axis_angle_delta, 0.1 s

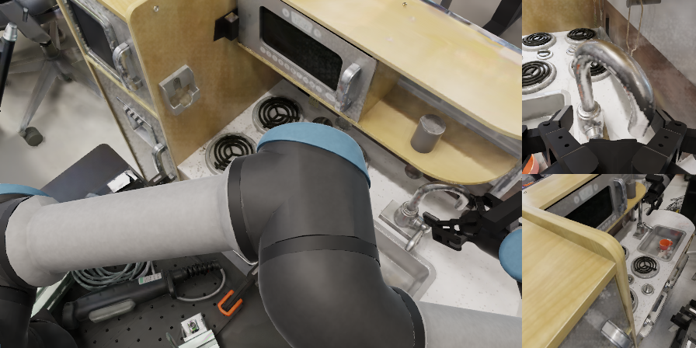R 734 -262 120, 18 83 -53, 98 -21 0, 85. Camera 202 -289 921, 34 36 -87, 72 -69 0

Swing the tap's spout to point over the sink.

position: -0.6 -0.4 0.4; rotation: -0.96 0.28 -0.08 1.0; gripper: 8.5
